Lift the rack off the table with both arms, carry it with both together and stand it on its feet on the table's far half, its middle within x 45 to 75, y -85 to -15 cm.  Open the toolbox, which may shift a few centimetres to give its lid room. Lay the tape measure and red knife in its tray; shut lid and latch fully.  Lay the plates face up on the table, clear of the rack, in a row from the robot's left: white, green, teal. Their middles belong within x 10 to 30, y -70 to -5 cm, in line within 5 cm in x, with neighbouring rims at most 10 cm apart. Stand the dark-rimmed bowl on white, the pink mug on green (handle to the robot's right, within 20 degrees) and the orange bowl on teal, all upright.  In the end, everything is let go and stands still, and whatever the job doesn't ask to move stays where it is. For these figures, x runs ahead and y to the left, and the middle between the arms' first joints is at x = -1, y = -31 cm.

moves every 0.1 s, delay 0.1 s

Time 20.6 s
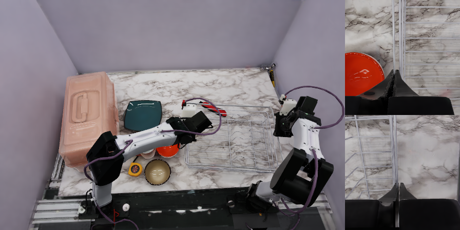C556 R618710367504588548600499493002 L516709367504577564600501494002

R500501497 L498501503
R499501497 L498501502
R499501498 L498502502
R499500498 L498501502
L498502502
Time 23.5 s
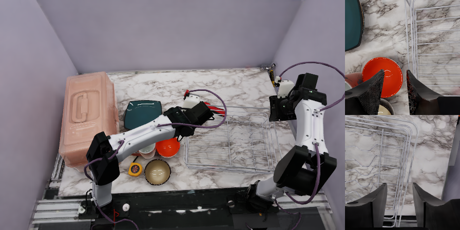C556 R609692377497590543599496515040 L507697372493573568596522486036

R474508524494490502500 L460489522509503510500
R478507524495492502500 L468487519509503507500
R475509527495493503500 L467487521509502507500
R474511526495494504500 L469488523509501508500
R474509526496495505500 L470490521508501508500
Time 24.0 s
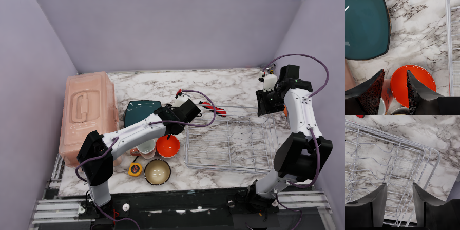C556 R600694386490592539596499527040 L495698378486569571592536483036

R471509530496495507500 L466491522508500510500
R469510530495495509500 L464490522509500512500
R471508528496495509500 L468488519509500511500
R467509528496494512505 L466488519509499513505
R464509527495494514505 L465487520509499515505
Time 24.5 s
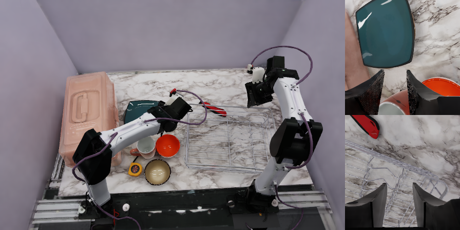C556 R591696399483592537594504533041 L483700385477563574585551484037

R466507525495495514500 L467487518508499515500
R462510526496493514500 L465489516507498516500
R459512523495492515500 L465491513507497517500
R459511523496492514500 L466494511506497517500
R456514522497491513500 L465497509505496518500
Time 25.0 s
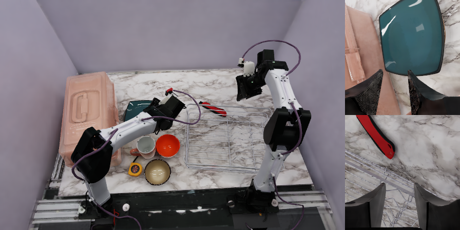C556 R581699411470589534590515540044 L471700390464554576573567486040

R454518519497490511500 L465497508505496518500
R454519517497489510500 L465499507504496518500
R453522518499487507500 L463502505503495520500
R453525516500486504500 L462503505502494522500
R462522511500488503500 L468502504502495519500
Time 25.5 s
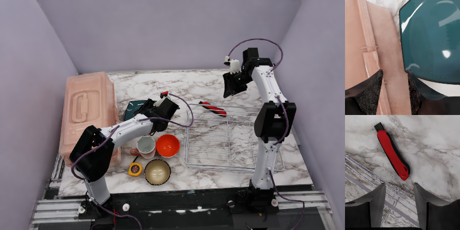C556 R567704418461587530585522549044 L460702392453546575559580489040

R462524512502485500506 L468503504501495521500
R463526514504483497506 L468502503501495522500
R471522512504485497500 L474500503502495519500
R472526510504483494500 L474499502501495520500
R478526508504483492500 L476497502501495519500
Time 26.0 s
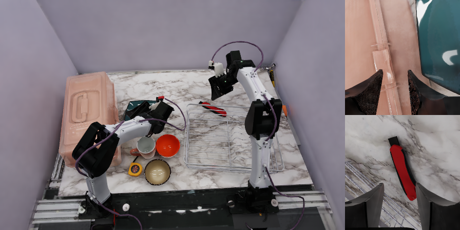C556 R553713421458588523575519564050 L449704394440533572537592488040

R484524509504484491500 L478496501501495518500
R485524507504484490500 L479496501501495517500
R488523505503485490500 L483496500501496515500
R491522503502486491500 L485495499501496513500
R492520503502487492500 L487495499501496511500
